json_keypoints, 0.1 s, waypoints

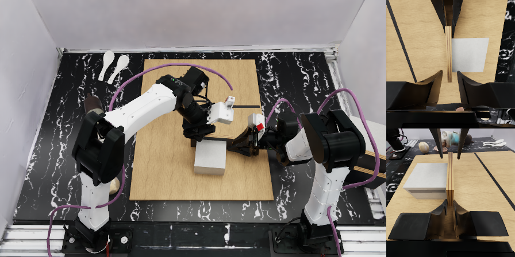R 303 -100 34, 9 99 -12, 100 -9 0, 13. L 311 3 102, -5 -52 -85, -100 9 0, 41. Camera -185 28 953, 51 0 -86, 0 -100 0
{"right": {"points": [292.9, -218.7, 48.4, 286.7, -98.7, 33.7, 319.6, -101.5, 33.5]}, "left": {"points": [317.3, 66.0, 204.4, 280.6, 6.0, 102.5, 341.3, 0.2, 102.3]}}

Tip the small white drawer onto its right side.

{"right": {"points": [293.2, -218.9, 49.0, 293.8, -99.4, 33.8, 313.7, -101.2, 33.6]}, "left": {"points": [318.4, 59.3, 188.7, 282.2, 1.0, 85.8, 342.2, -4.1, 85.2]}}
